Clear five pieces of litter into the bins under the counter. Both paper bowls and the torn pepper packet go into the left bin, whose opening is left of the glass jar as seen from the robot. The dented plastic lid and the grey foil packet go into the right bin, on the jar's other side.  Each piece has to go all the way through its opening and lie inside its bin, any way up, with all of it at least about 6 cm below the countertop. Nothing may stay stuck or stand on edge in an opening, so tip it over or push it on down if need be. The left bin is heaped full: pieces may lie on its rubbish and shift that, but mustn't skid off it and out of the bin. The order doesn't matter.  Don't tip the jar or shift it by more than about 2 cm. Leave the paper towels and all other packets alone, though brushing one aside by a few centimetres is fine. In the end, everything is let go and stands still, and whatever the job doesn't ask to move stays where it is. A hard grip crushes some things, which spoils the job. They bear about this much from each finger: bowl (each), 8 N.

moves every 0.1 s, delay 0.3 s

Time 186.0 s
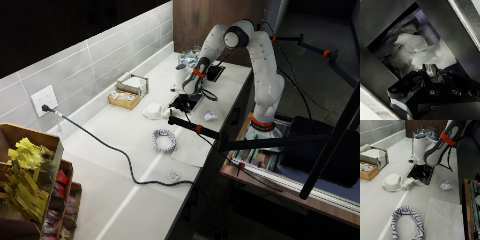C538 R514754594513599506542500409023e574602550

R501498499
R501498499500500500522
R500498499500500500522
R501498499500500500522
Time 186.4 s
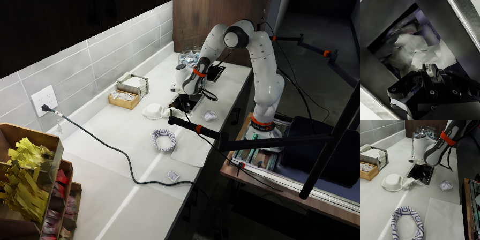C538 R514754594513599506542500409023e574602551

R501498500500500500513
hold
hold
hold
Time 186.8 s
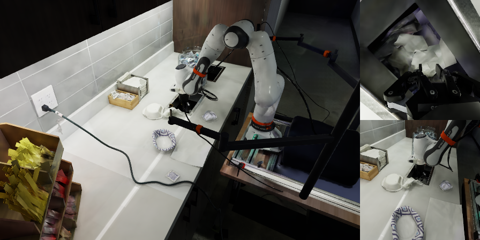C538 R514753594513599506542500409043e574602551

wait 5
R500490499
R500479498500499501500
R498457497500498501500
R498438496499497501500
R498424495499496501500
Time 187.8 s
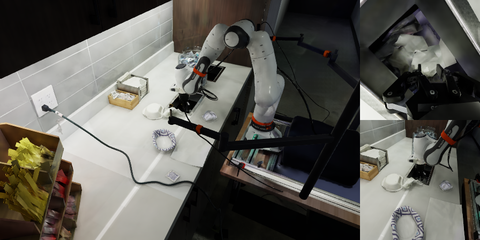C538 R514752594513599506541500409045e575601550

R498418493498496501500
R490422484497491502495
R481430477496487503495
R470452470495483503500
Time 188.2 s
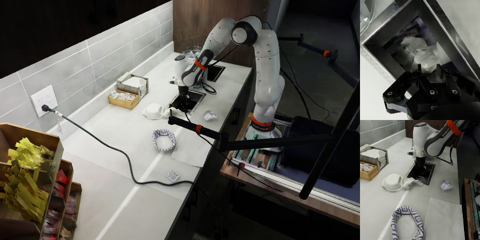C538 R513736595514599508544501410045e582595545

R462472466495480503500
R462489469495482502500
R460499469494481502500
R457502469494480502500
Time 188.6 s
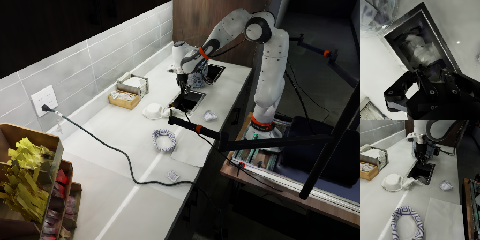C538 R509715589512599509555501416040e593589537

R458504473494482502500
R455504472494481502500
R453504470493480502500
R455504472493482501500
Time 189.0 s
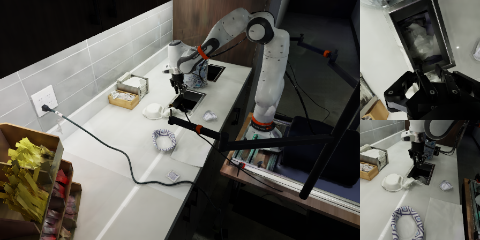C538 R501712580509599509570501428040e592589535

R453504471493482501500
R452504470494481501500
R455505471494482502500
R453505469493481502500
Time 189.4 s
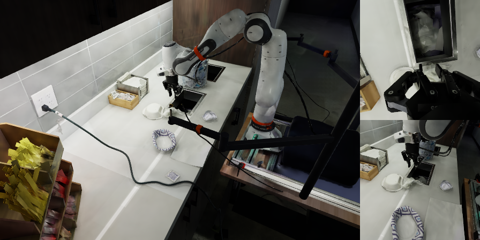C538 R491711573506599509582500443040e588590535

R452505468493480501500
R455505471493482501500
R455505471494482501500
R458506473494484501500
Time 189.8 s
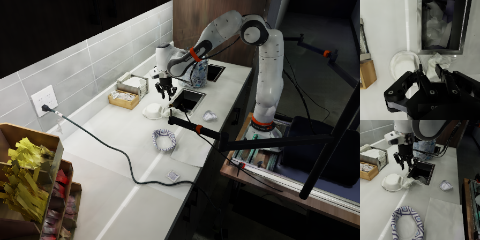C538 R481710565503600507591500459040e584592536

R462506476494485501500
R466507479494487501500
R471507483495490501500
R474507485495492500500
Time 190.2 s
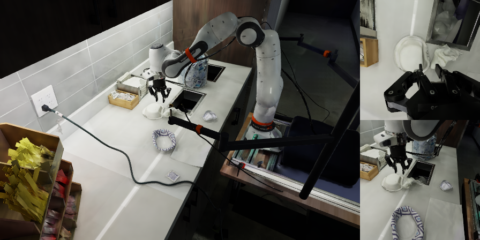C538 R472709558502600506597500475040e579595536

R477507486496493500500
R478507487496493500500
R479507488496493501500
R479507488496494501500
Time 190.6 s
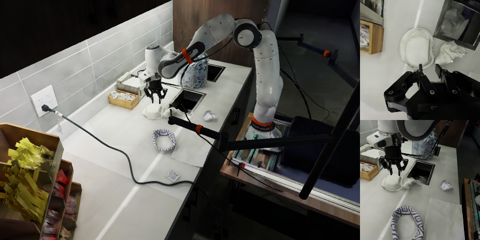C538 R467709554501600504599500485040e576597537

R480507488496494500500
R481507489496495500500
R483508490496496500500
R485508492497497500500
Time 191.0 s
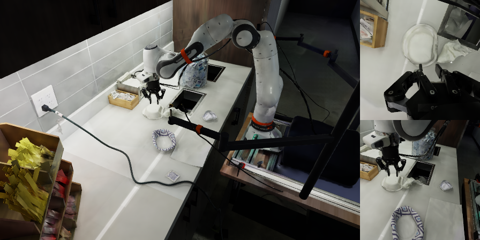C538 R464709552500600503599500490040e574598537

R487508493497498500500
R488508494497498500500
R488507494497498500500
R489507494497498500500
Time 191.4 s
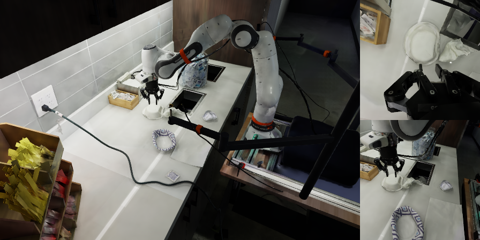C538 R463709551500600503600500492040e573598537

R490507495497498500500
R493506496
R496503497
hold
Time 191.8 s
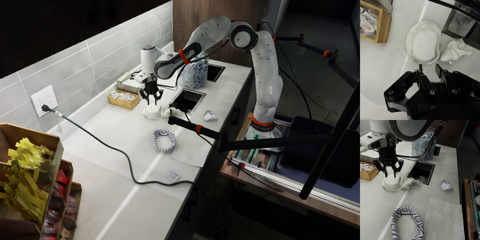C538 R461710550500600502600500493040e572599538

hold
R501497500
R502498500
R502499500
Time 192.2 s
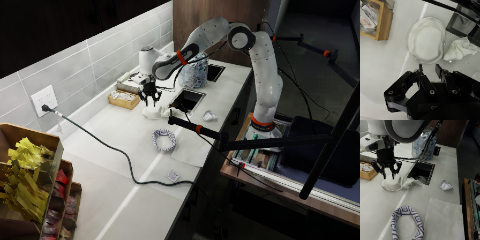C538 R459711549500600500600500494040e570601538

R503499500
R503499501
R503499501
R503499500
R502499500
R502499500
R502506495497501500500
R501513490494501501500
R500525483490501501500
R498533481488501501500
R495536482487501502500
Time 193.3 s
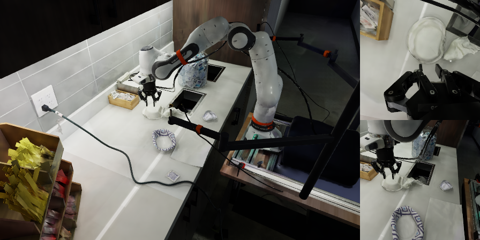C538 R459711548500600498600500494040e570601538

R493536488490500503500
R492532494494500503500
R493527497496500503500
R493522497497501502500
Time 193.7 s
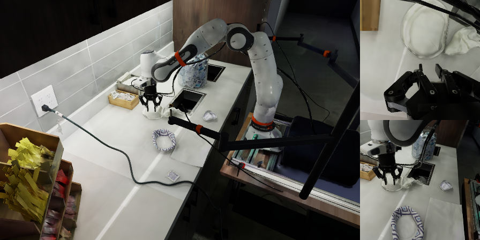C538 R461718543501599488600498493040e568603540

R493515498498501502500
R493513499498500503500
R493513499499500503500
R493514499499500503500
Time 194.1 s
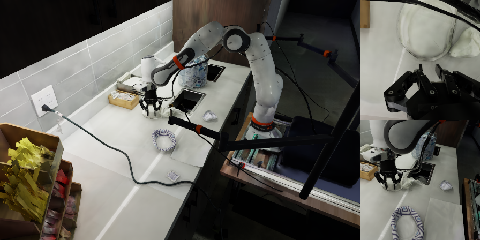C538 R461725542501599484600498493040e566605542

R494516499
R494517500
R494514500
R495511500
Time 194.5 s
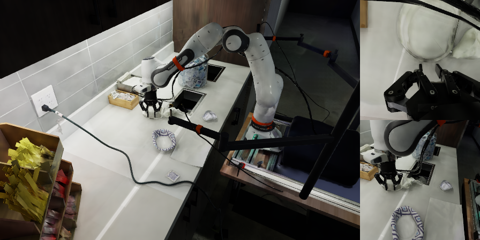C538 R461727542501599484600498493040e565606542

R495508501
R495507501
R495507501
R495507501
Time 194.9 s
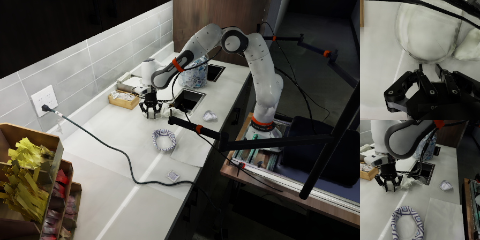C538 R460729542501599483600498493040e564607543

R496506500
R497505500
R498503500
hold
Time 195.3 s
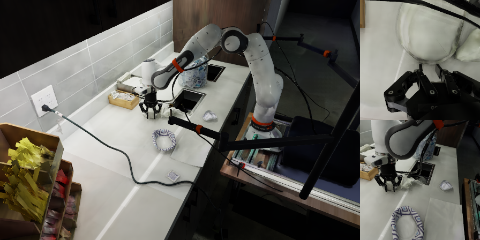C538 R460730542499599483600500493040e564607543

hold
R500499502
R500499502
R500499502
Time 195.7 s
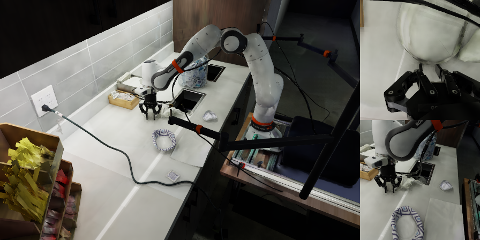C538 R459731542498598482600500493040e564608544

hold
hold
hold
hold
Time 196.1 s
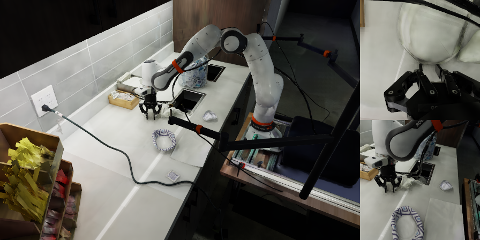C538 R459731542498599483600500494040e564608544

hold
R499498508500503499500
R499498517500504499500
R498499529500508499500
R498500538500511499500
R498501544499514499500
R497502545499516499500
R498502544498517499500
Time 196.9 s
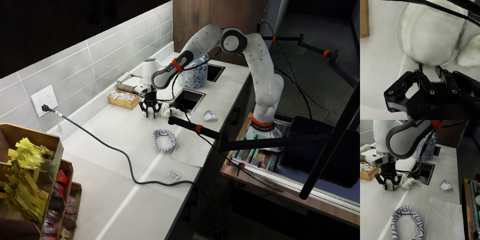C538 R459730547497599484599501490040e564608545

R498503543498517499500
R500503541497518499500
R500503540497519500500
R499503538497522500500
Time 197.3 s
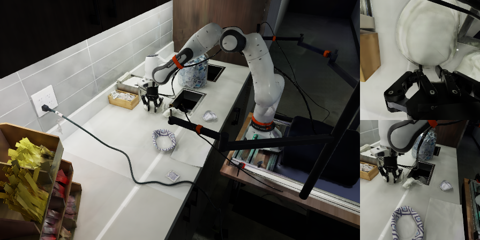C538 R460730563495599486597501475040e565609549

R497502535497525500500
R494502530497527501500
R492503526497528501500
R492503523497528501500
